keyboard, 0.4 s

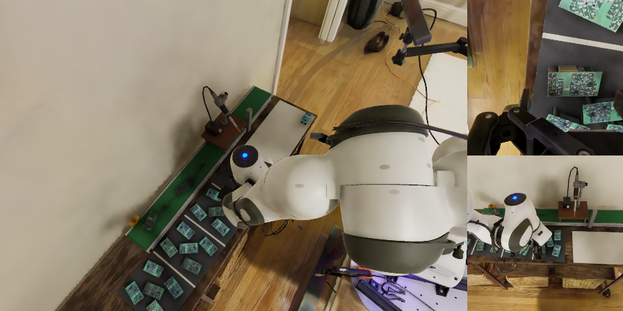R 61 941 407, 9 99 14, -88 1 47, 88. Camera 993, 0 86 51, 100 0 0

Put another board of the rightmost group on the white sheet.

> f12
